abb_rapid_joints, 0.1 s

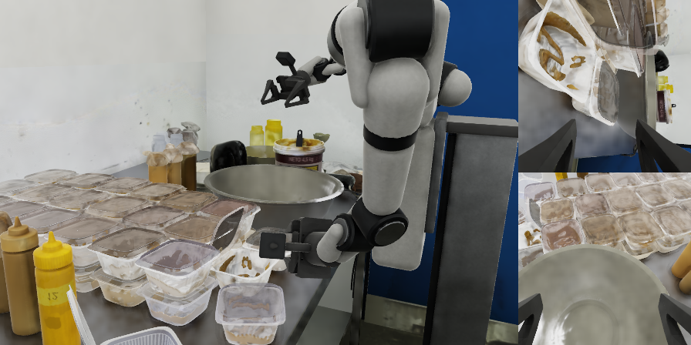R joints -17 131 -29 -123 85 -29 -64, 385 -288 342, 32 82 -48, 93 -36 0, 89. L joints -37 103 -117 -129 106 -28 -47, 167 181 130, 75 -58 -31, 10 -37 93, 45. Camera -99 957 486, 38 -89 -25, -92 -40 2
T_ROB_R: MoveAbsJ [-16.9,131.2,-28.8,-123.0,84.6,-28.5,-63.6], vmax, fine, tool0;
T_ROB_R: g_MoveTo 88.6;
T_ROB_L: MoveAbsJ [-37.2,103.1,-116.9,-129.2,105.6,-28.1,-46.7], vmax, fine, tool0;
T_ROB_L: g_MoveTo 44.6;

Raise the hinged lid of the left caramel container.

T_ROB_R: g_MoveTo 89.9;
T_ROB_L: MoveAbsJ [-35.5,108.3,-118.3,-124.4,108.7,-25.1,-53.3], vmax, fine, tool0;
T_ROB_L: g_MoveTo 44.0;
